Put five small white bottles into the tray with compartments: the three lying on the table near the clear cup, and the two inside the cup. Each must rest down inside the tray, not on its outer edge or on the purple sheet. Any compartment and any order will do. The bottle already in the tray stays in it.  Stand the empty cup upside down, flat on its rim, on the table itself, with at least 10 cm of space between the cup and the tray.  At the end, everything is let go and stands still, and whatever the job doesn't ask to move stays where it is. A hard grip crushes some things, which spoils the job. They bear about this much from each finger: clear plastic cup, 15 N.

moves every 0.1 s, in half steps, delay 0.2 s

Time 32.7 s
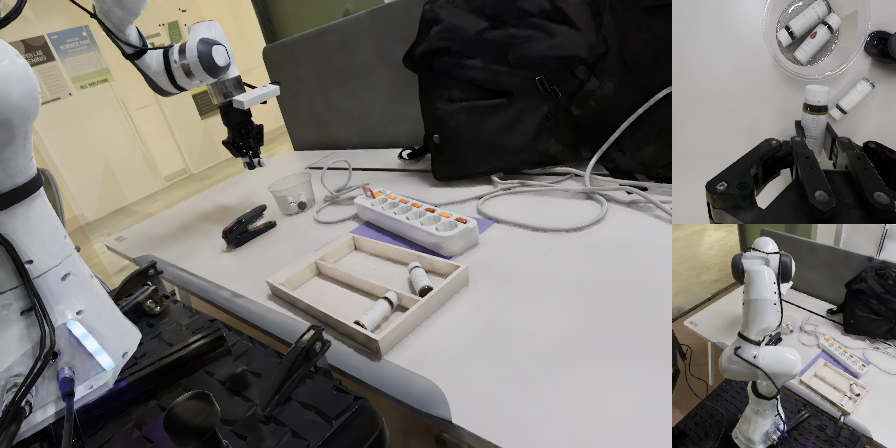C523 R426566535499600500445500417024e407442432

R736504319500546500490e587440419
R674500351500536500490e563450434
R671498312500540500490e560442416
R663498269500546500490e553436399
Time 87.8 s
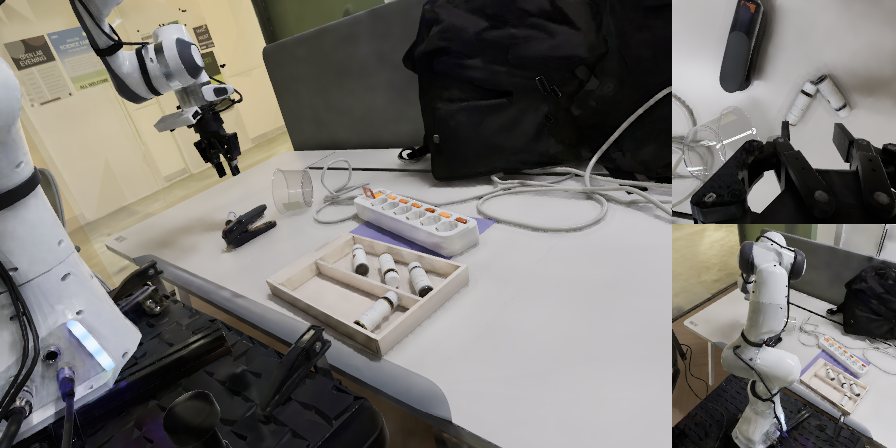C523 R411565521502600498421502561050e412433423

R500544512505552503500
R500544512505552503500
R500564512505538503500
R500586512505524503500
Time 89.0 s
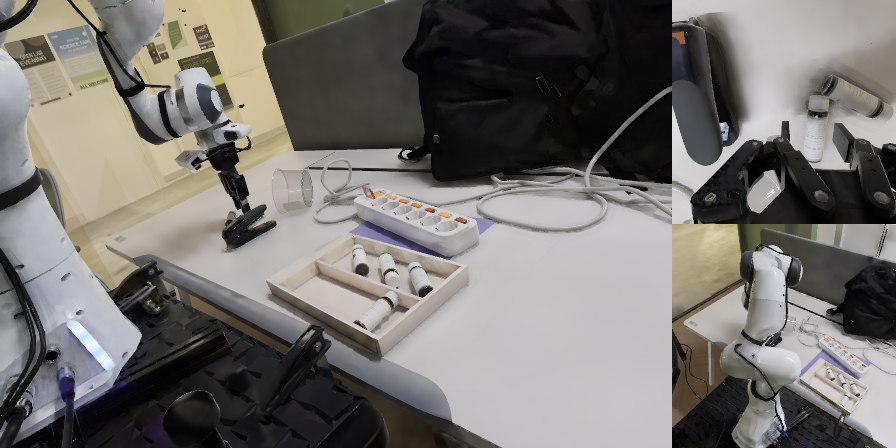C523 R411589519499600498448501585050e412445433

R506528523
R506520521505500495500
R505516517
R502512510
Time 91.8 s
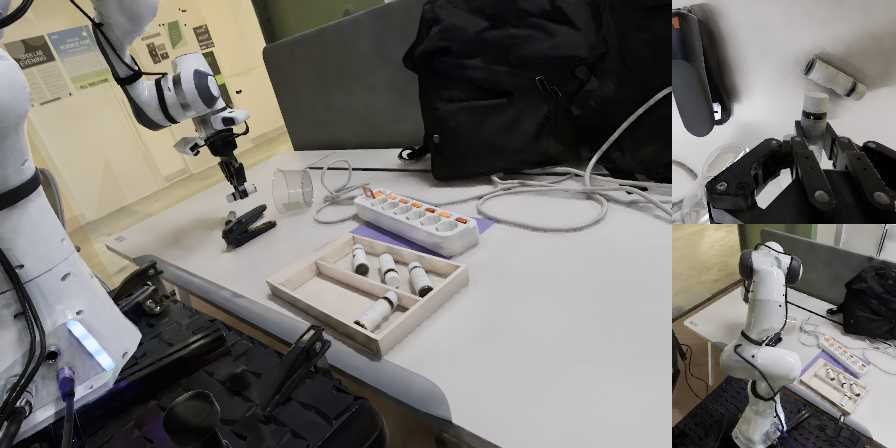C523 R413574525500600500448500586024e411440430

R496424480
R497460482
R497488484
R498500486
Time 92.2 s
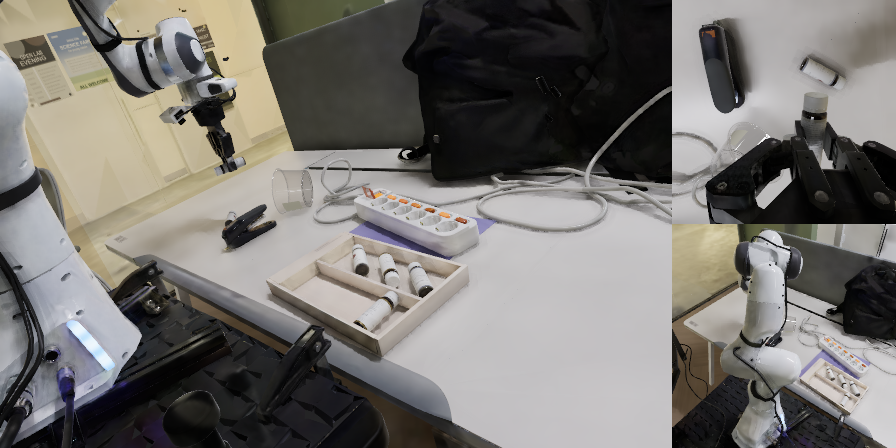C523 R412559524501600500448500586024e409432423

R498500490
R499496494
R500492500
R500492502
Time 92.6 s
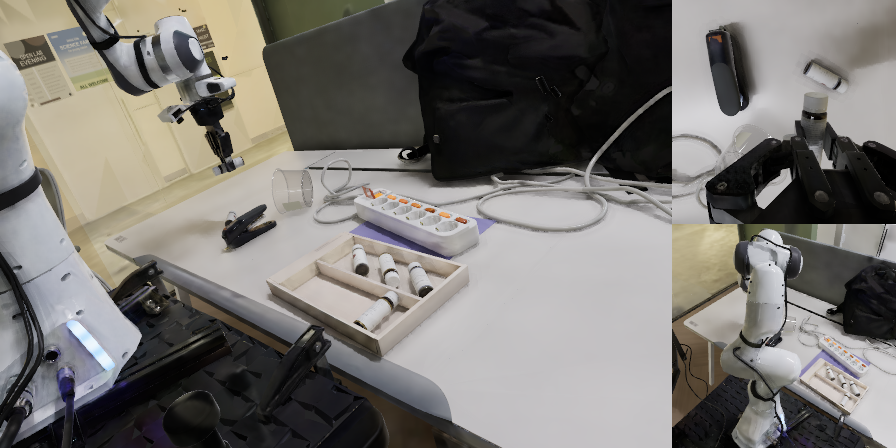C523 R412560522500600499448501585024e409431422

R500496502
hold
hold
R501502504
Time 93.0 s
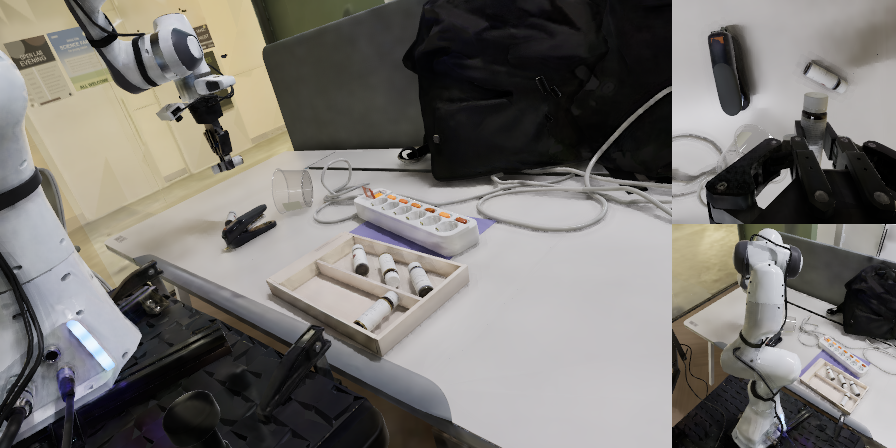C523 R412559522500600499448500585024e408430422

hold
hold
hold
hold
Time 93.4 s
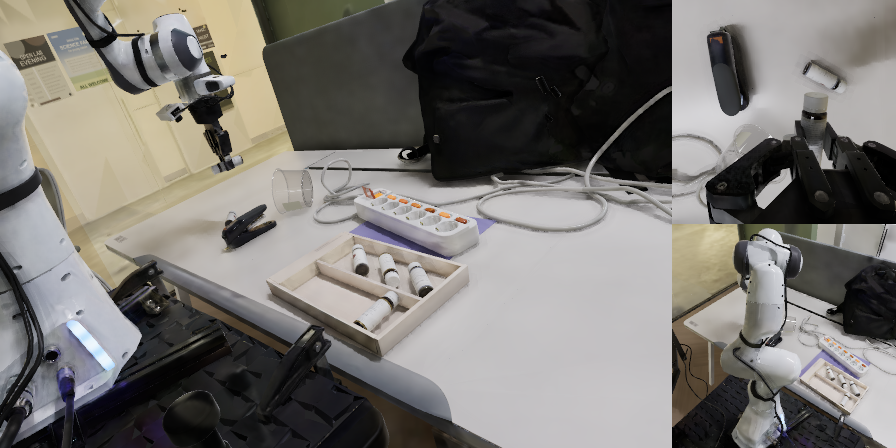C523 R412559522500600500448500585024e409430421

R504502499e500500500
R511504496500498498490e502500498
R525504489500496500490e505496495
R539506481500492500490e508494490
R555506470500488500490e514490485
R568506459500484500490e516486479
R576506448500482500490e518482474
R582504438500480500490e517480470
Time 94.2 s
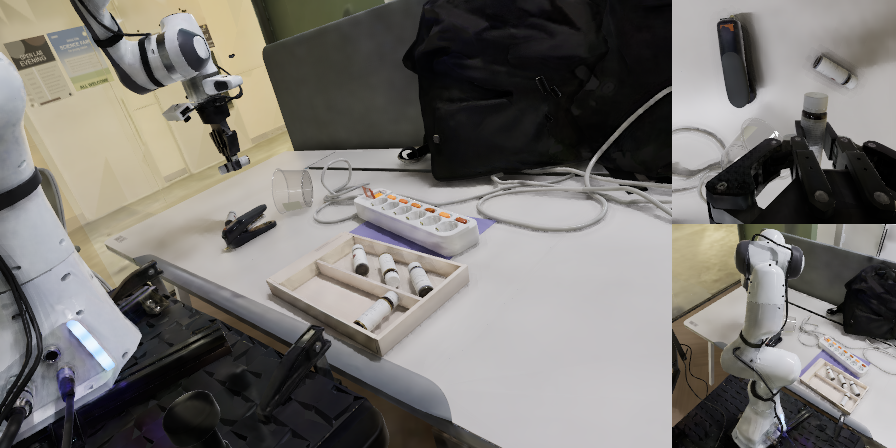C523 R419560519499600500444500583024e411429420

R589504429500476498490e518478466
R595504420500474498490e520476462
R597506409498472500490e519474458
R600506399498470500490e518474454
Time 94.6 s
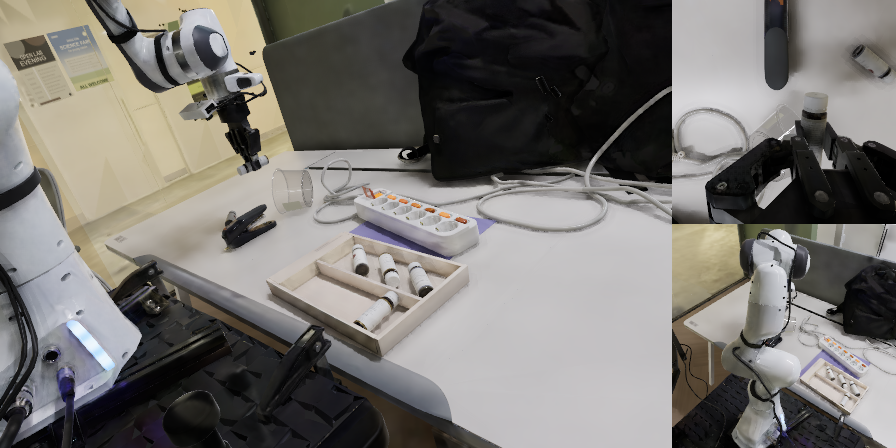C523 R433562510500600500435500576024e414427416

R600506390500468500490e516472452
R599506383500468500490e515472448
R595504375500466500490e512470445
R592504367500466500490e510470443
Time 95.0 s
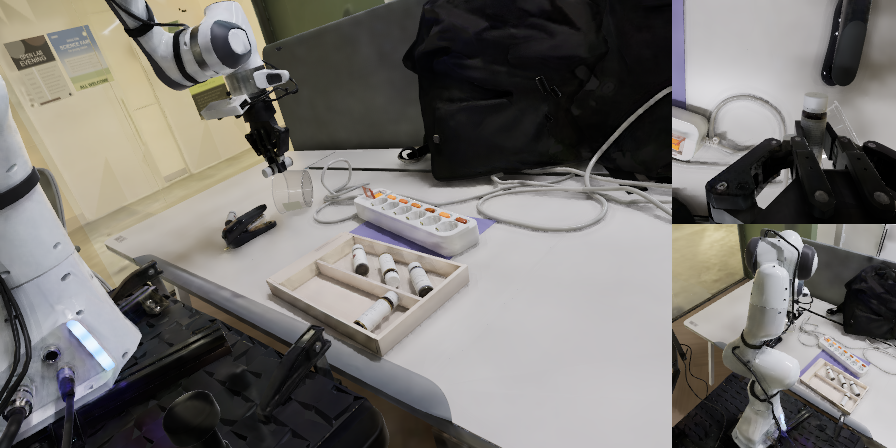C523 R450564495499600499424500565024e418425410

R585502363502466500490e506470442
R578502356502464500490e503470440
R569502353502464500490e499470441
R562500350502464500490e496472442
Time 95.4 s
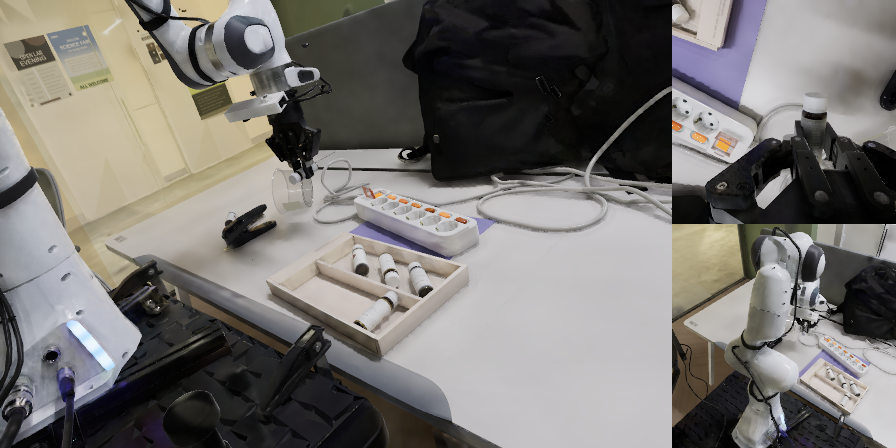C523 R466566474498600499414499552024e421421403

R552500350502466500490e494472442
R544498350502466500490e490474443
R534498352502466498490e486474444
R527498355502466498490e484476446
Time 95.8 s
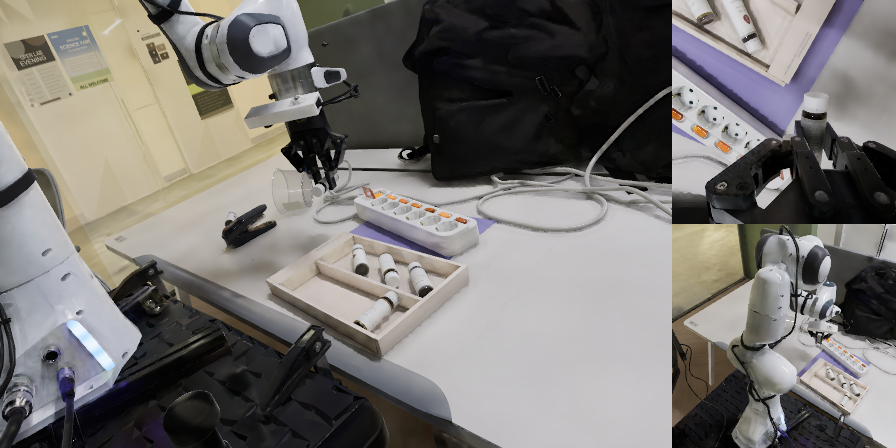C523 R476568451498600499407498536024e422418395

R517498361502466498490e481478449
R509496368502468498490e479478451
R504496375502470498490e475480454
R497494383502472498490e474482458
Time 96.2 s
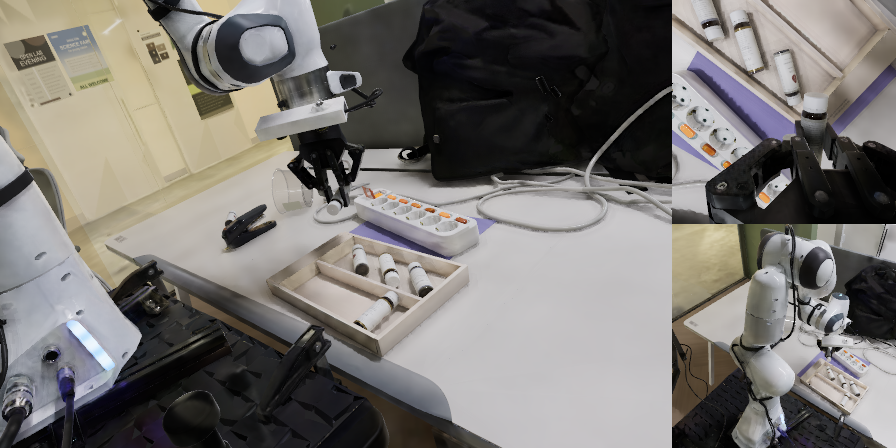C523 R481570428498600499402498521024e421415387

R493494392504472497490e472482460
R490494400504474497490e473484464
R488494411501476496490e474486466
R488492421501478496490e474486470
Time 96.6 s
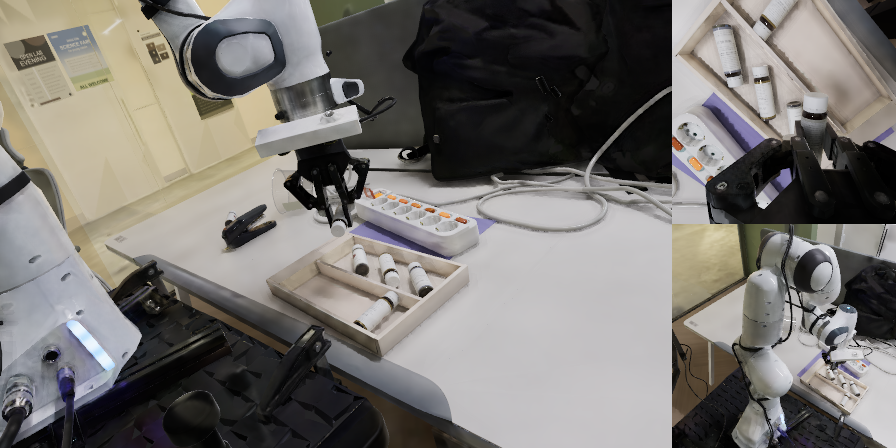C523 R480571410498600500400498508024e420413382

R486492431501480496490e475488474
R488492443502482498490e476490480
R490492457502486498490e479492484
R495492470502490498490e481494487
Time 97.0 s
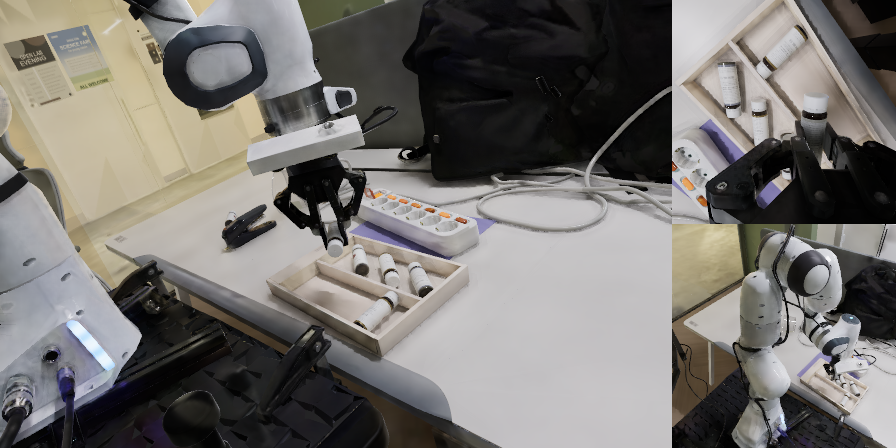C523 R477571398498600500400498499024e418412378

R499490482501492496490e484494491
R503490491499494496490e489496494
R506490499
R507490503
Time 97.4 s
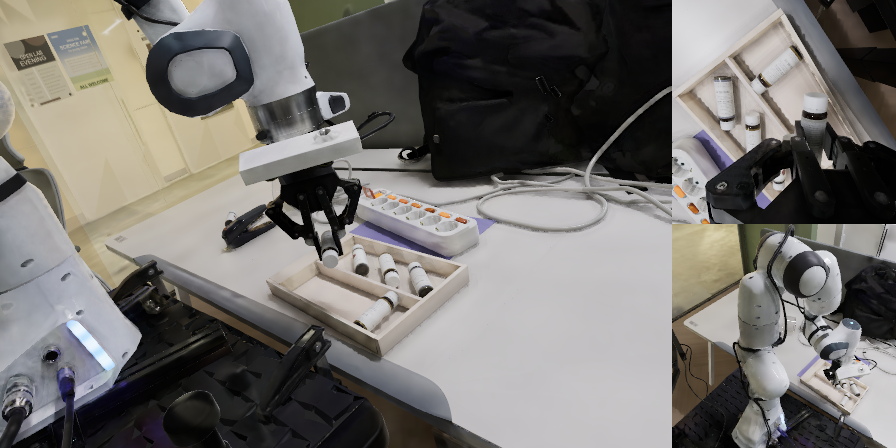C523 R476571393499600500400499495024e416412376

R509492503
R509492503
R509492503
R507494503
R506494501
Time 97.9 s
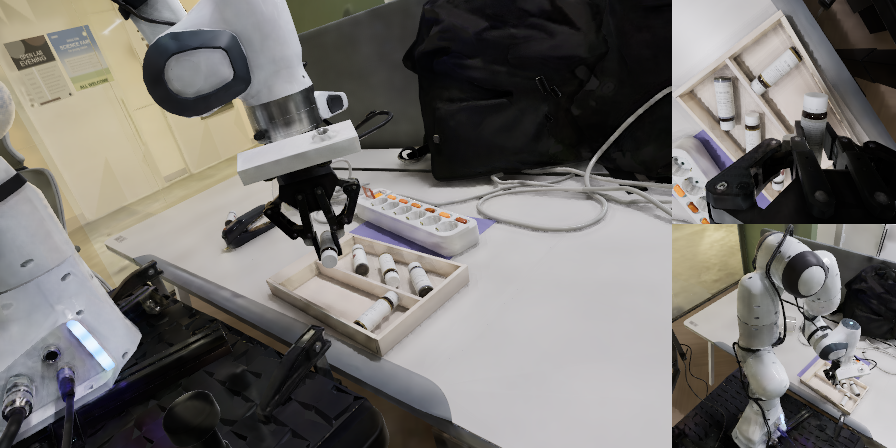C523 R476571393499600500400499494024e416411376

R504498501
hold
hold
hold
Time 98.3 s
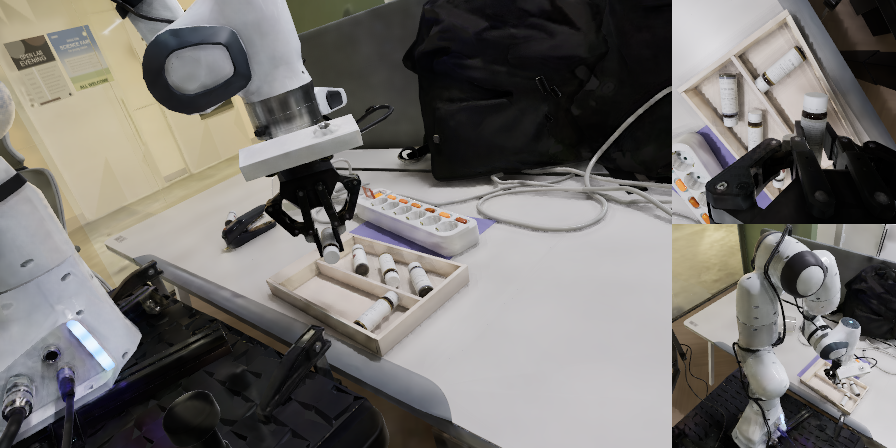C523 R476570394500600500400500492024e415411376

R500522500
R500542500
R498572500
R498596500
R496590501
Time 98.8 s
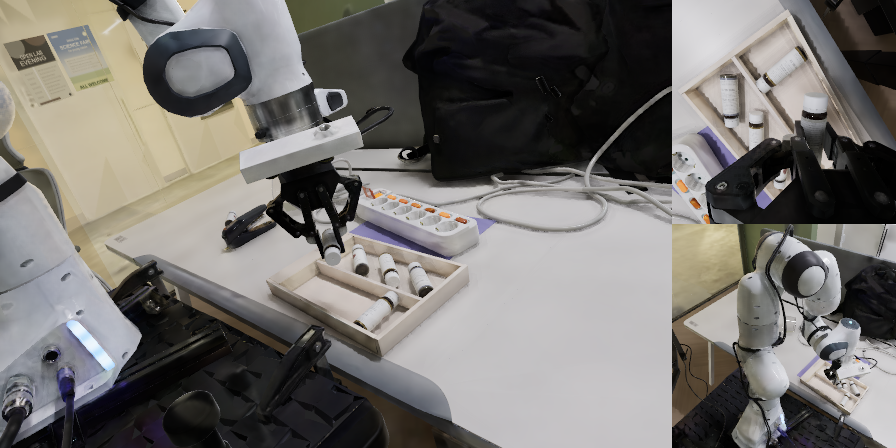C523 R477572393501600500400501493024e419413377

R501590504
R505586507
R508582509
R508580509
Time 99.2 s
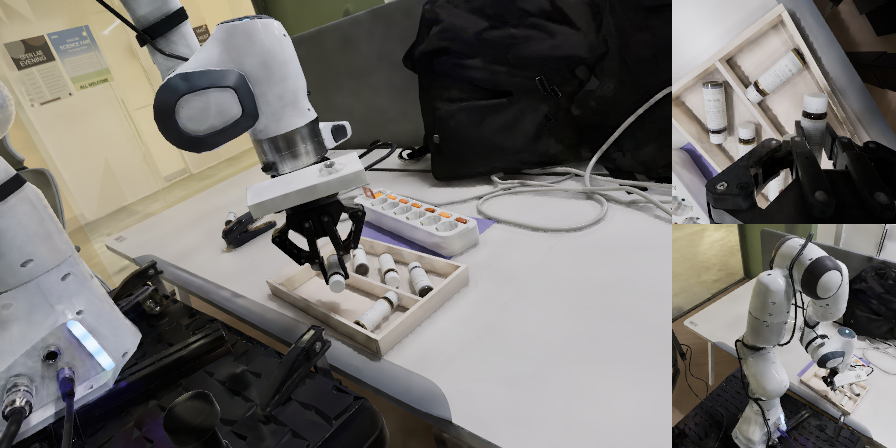C523 R475583393501600500400501493024e430418380

R506562509
R506544509
R506528509
R504518509
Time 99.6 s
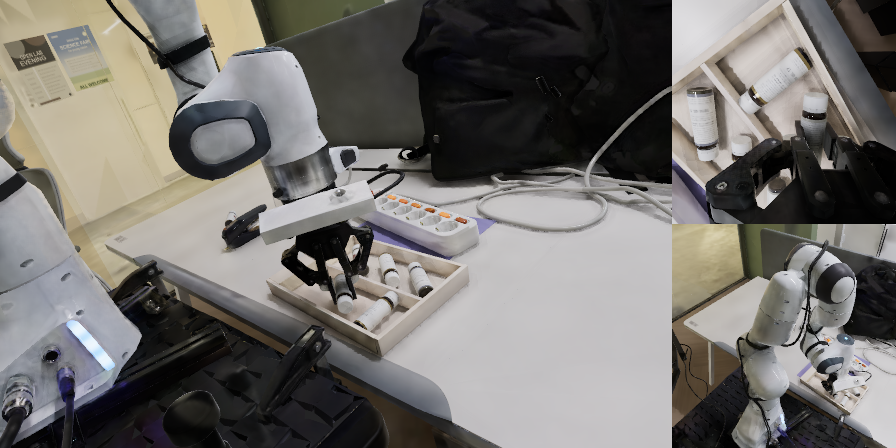C523 R476591392500600499400500494024e438423382

R501512508
R499508504
R498504502502500502514
R500502500500500500507
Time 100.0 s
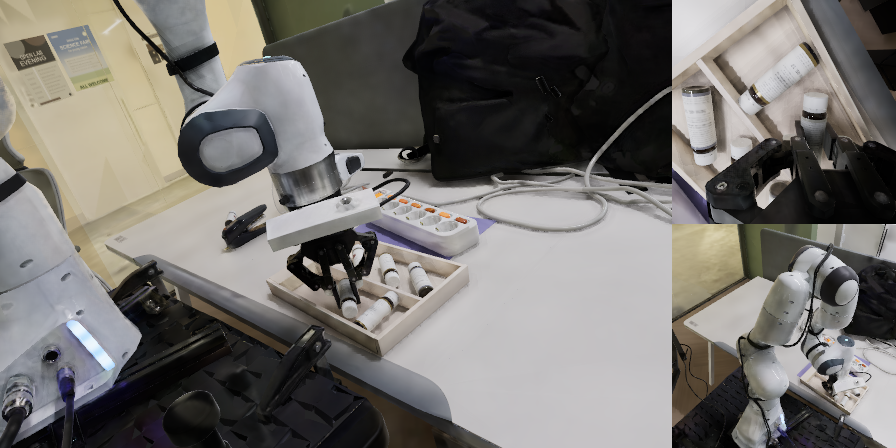C523 R476593394500600500400500493024e441425383

R500498498500500500507
hold
hold
hold
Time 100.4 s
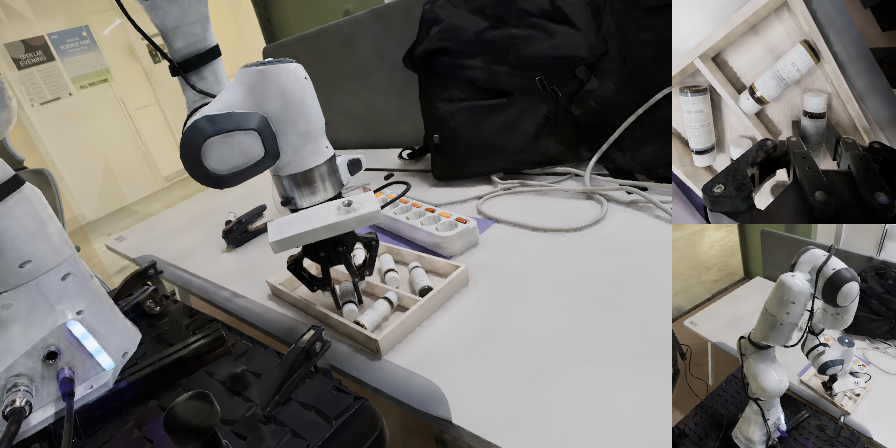C523 R477593394500600500400500494030e442426383

hold
hold
hold
hold
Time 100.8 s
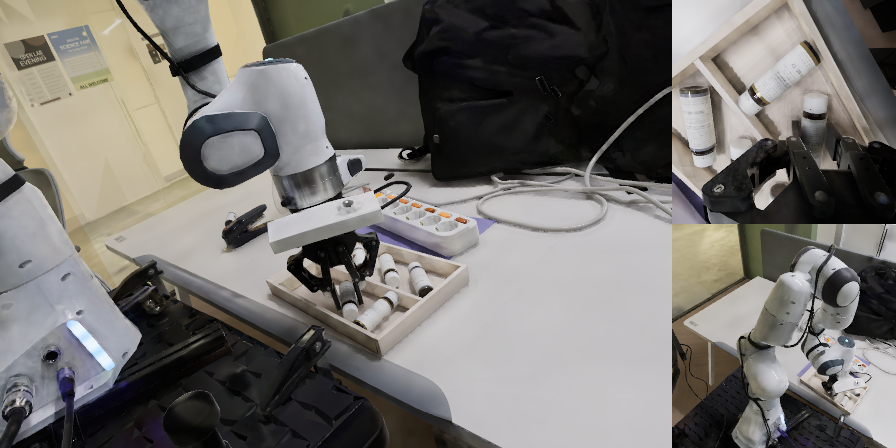C523 R477593394500600500400500494030e442426383

R498470498
R498444498
R497406496500500500519
R493376495500500502519
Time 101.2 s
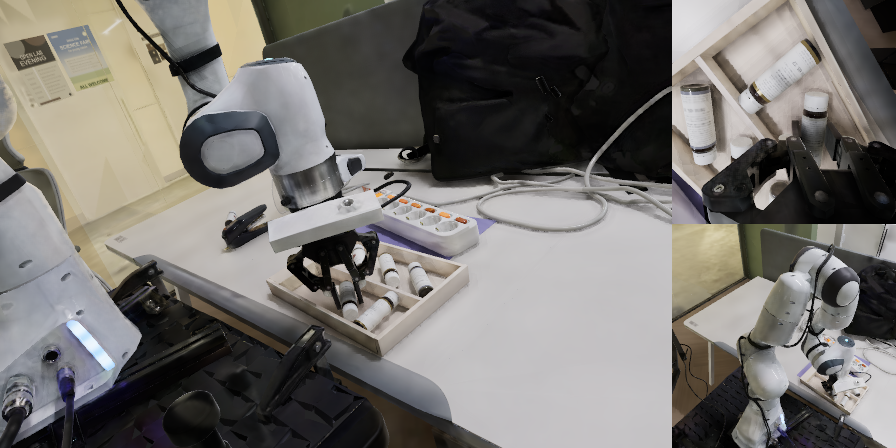C523 R477592394500600500400500493030e439424382

R489370494500500502517
R486374492500500500508
R482410491
R480446489
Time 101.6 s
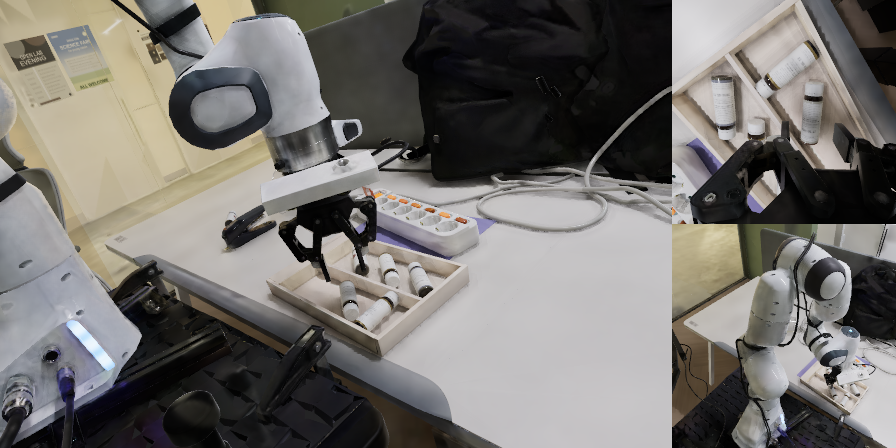C523 R479577395500600501400500493050e426416379

R482474489
R484490491
R489496494
R491496494
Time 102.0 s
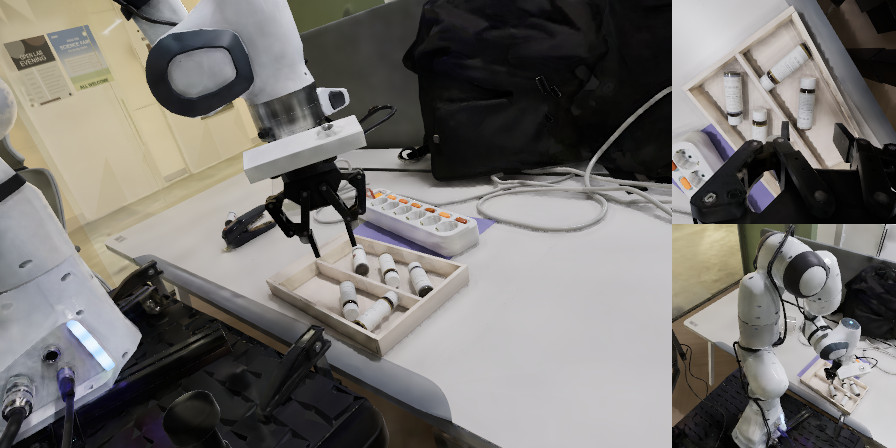C523 R478570394501600501400502493050e416412376

R493496495
R497494494
R497496496
hold
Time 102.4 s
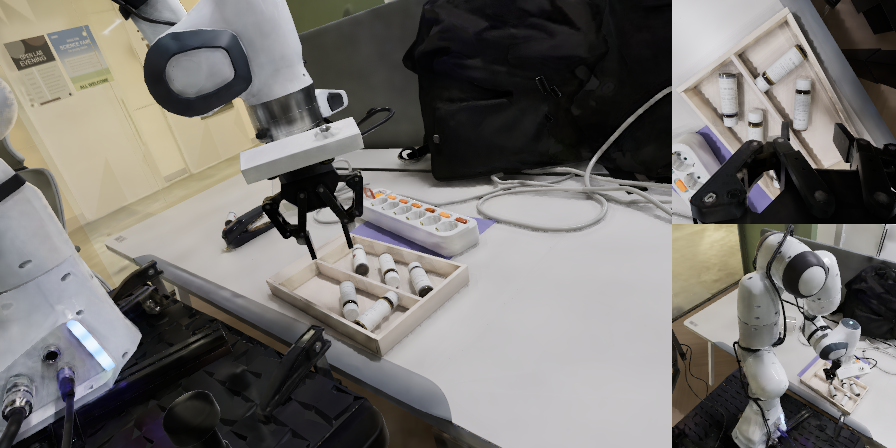C523 R476570394500600501400500493050e416411376

hold
hold
hold
hold
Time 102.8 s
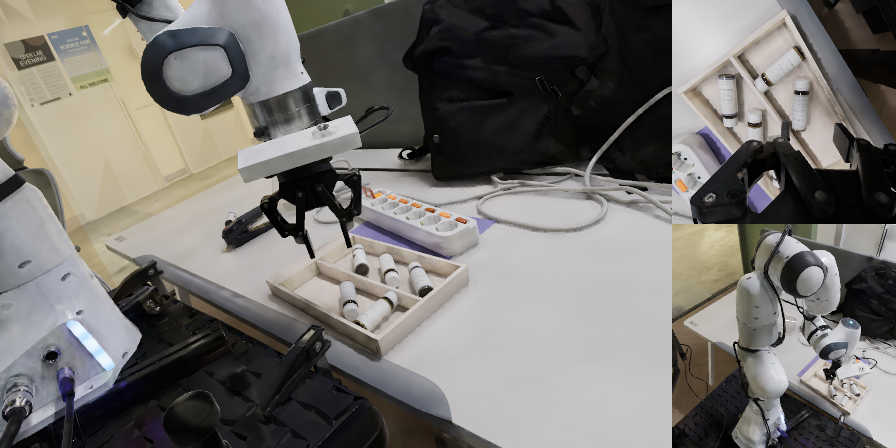C523 R476570394500600501400500493050e415411376

R506500509e505502503
R512498534e508504511
R521496573e516508521
R531492625e523512537
R534492675500500502500e532518555
R524494721e540526574
R504498759501500504500e543534594
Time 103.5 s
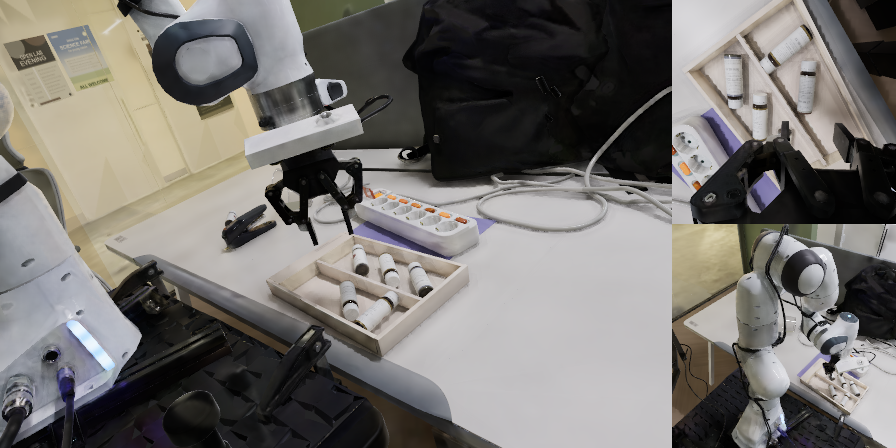C523 R479567406501600501400501492050e415412379

R477502789e538542611
R477512711e535538591
R452514720497502505500e524542601
R420514734495502505500e510548612
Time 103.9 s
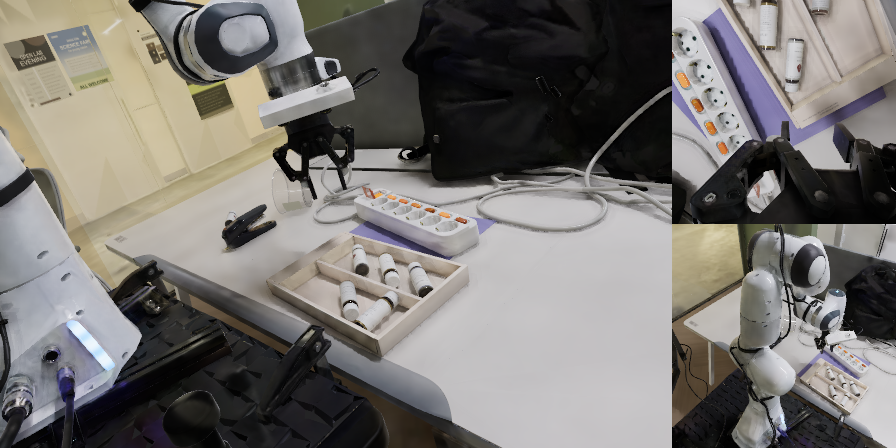C523 R475563445500600503401501490050e415414389

R377508772e491554628
R402512709e491548605
R373514706496502499500e477552608
R350516694494502499500e463556608
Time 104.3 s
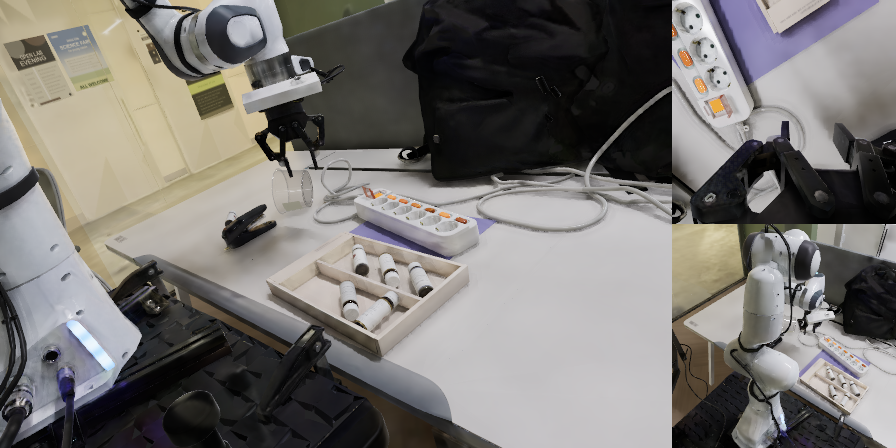C523 R457560480498600503401498488050e413418401

R309512703493502497500e443560612
R354516650495502497500e455552589
R346518636495502497500e446552585
R350520615495504495500e445552577
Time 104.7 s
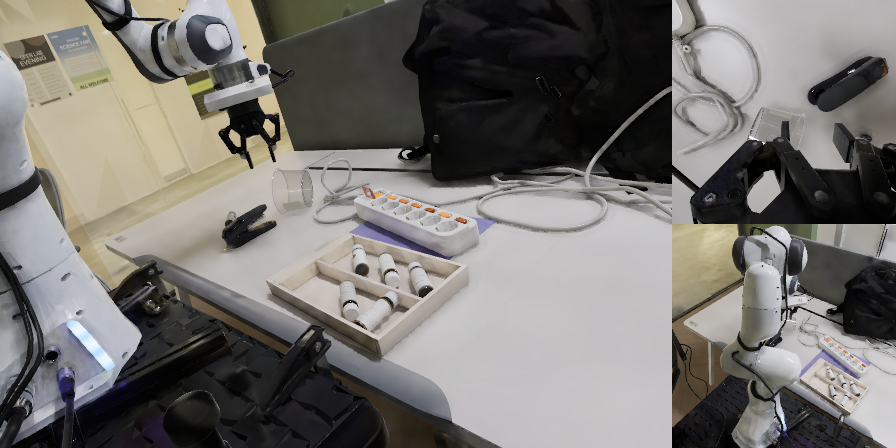C523 R429557507498600502401498487050e406423413

R345518607495504495500e440552572
R354520592495502495500e440550564
R398524565495502495500e455544553
R455530541497504494500e473536540
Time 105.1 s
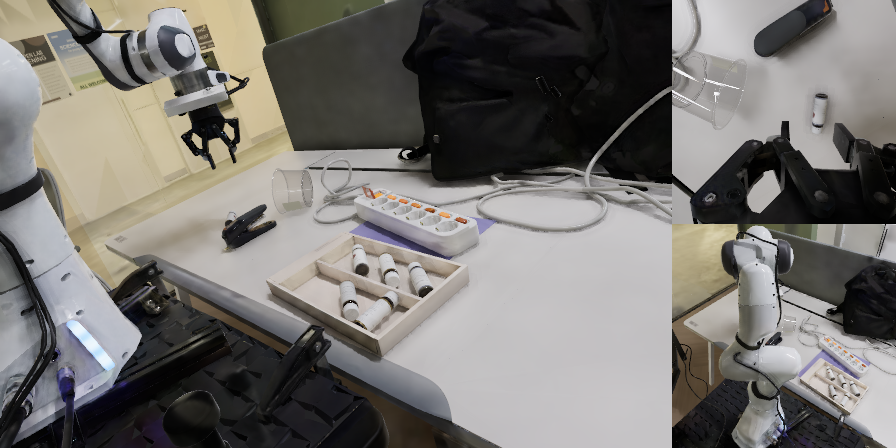C523 R404555521498600502401498487050e399427420

R496532523497504496500
R515530514497504496500
R514528510
R508528511
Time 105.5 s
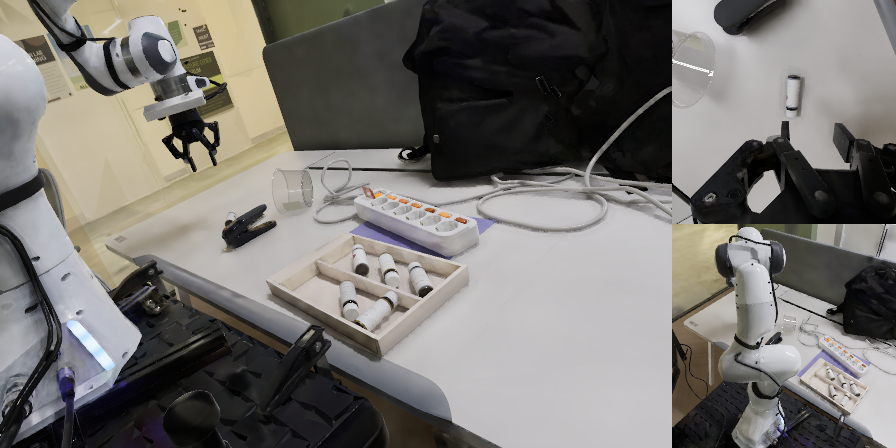C523 R398556525498600501401499487050e395429423

R504528509
R502526510
R499518508
R499508506
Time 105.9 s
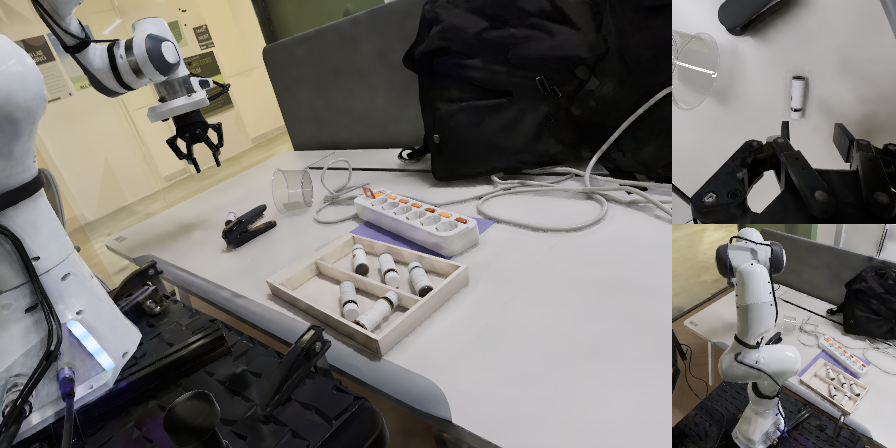C523 R399558526499600501401499488050e395430424

R498500502
R500496500
R501494496
R501496496
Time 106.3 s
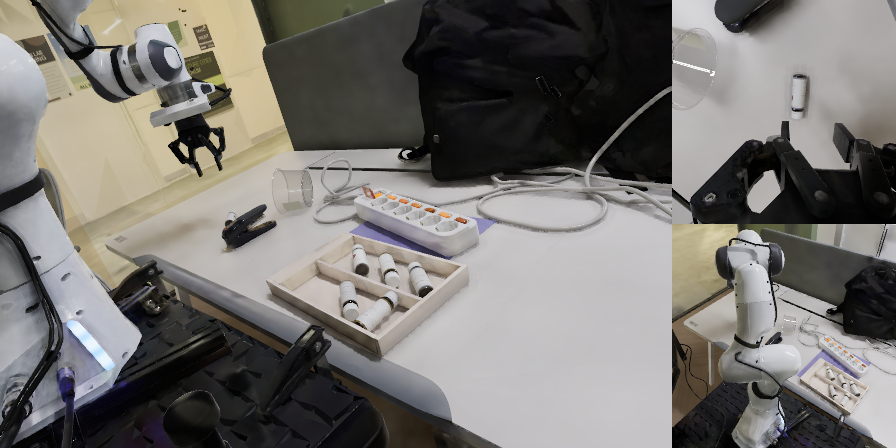C523 R398559527500600500401500488050e394432426

R501496494
R499496494
R499496496
R499496496
R499496496
R499496496
R499498496
R499498496
R499500496
R499500494
R499502496
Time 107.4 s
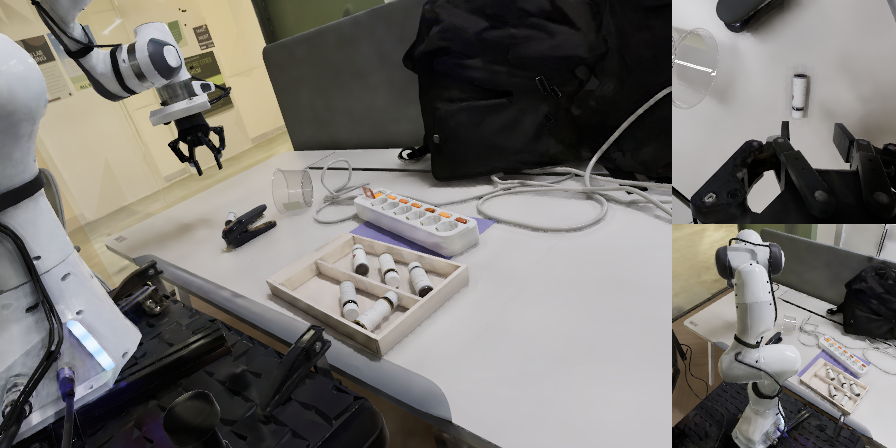C523 R399559527500600500401500488050e394431425

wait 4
R500520502
R500538502
R501568504
R499592508
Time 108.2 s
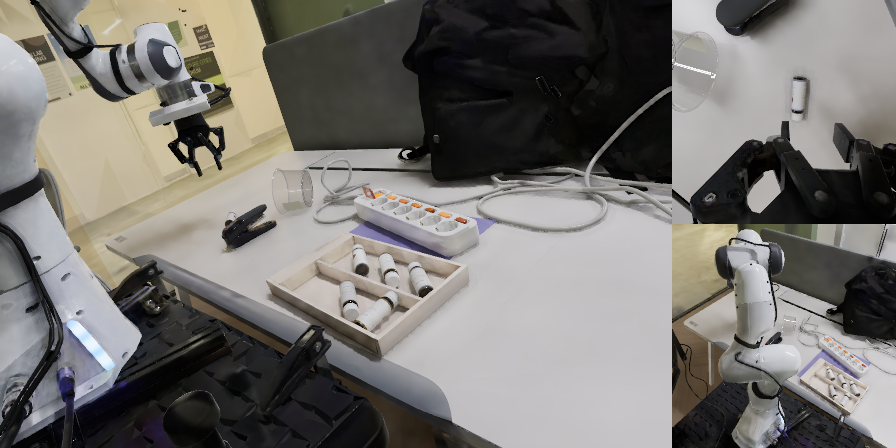C523 R399560525500600499401500488050e394432426

R500594512
R501602516502502500500
R499604518
R500594522
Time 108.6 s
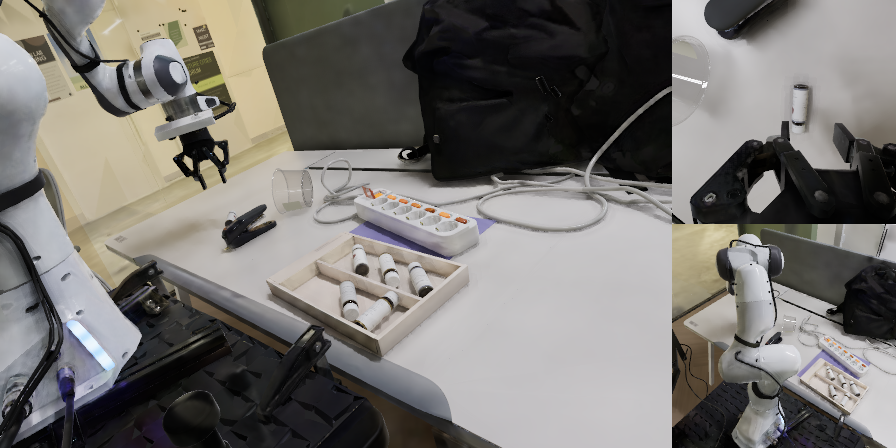C523 R399571524500600499401500489050e395436429

R501598526
R501602528
R499584529
R499576529
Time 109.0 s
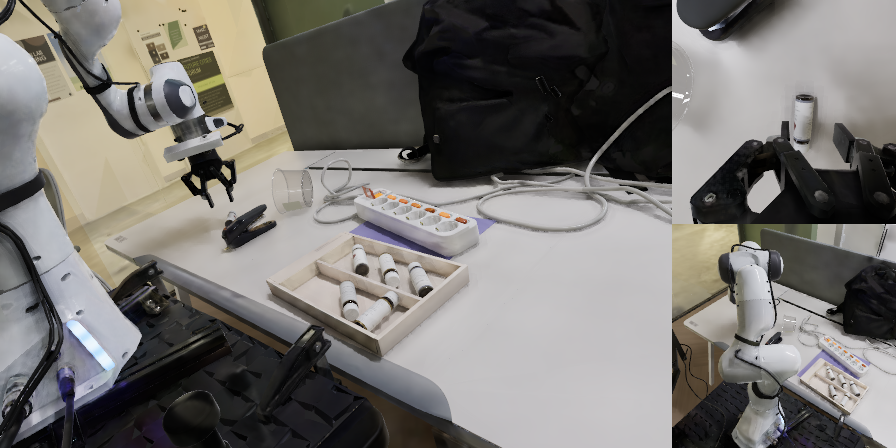C523 R399583523500600498401500489050e395442434

R499568529
R501550528
R501536526
R500524524
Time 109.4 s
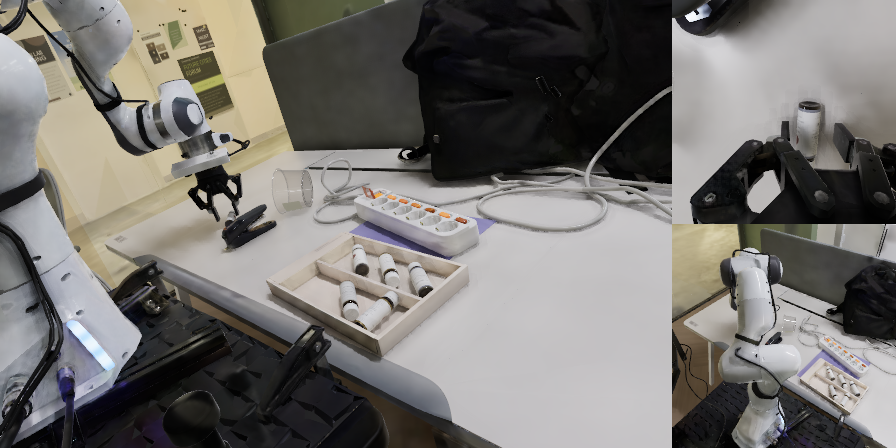C523 R399592523500600498401499489050e395447438

R500516524
R501514518
R500512512
R501508506
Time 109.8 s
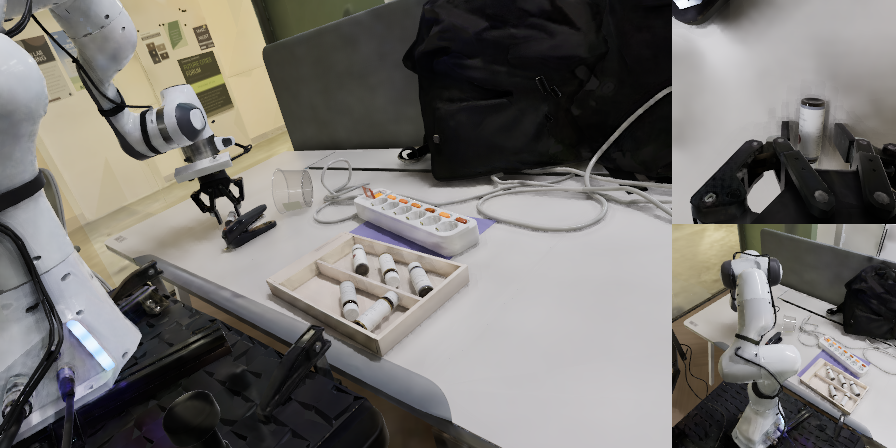C523 R399594526500600500401500489050e395450439

hold
R502498500500500500460
R502496498500500500460
R501496496500500500460
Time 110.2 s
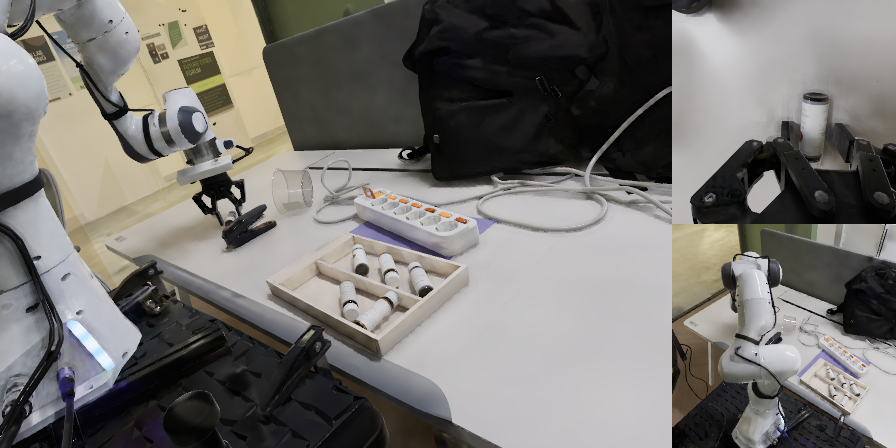C523 R398595527500600500401500489047e395452440

R501496496500500500462
R501496496500500500472
R501496496500500500477
R501496496500500500477
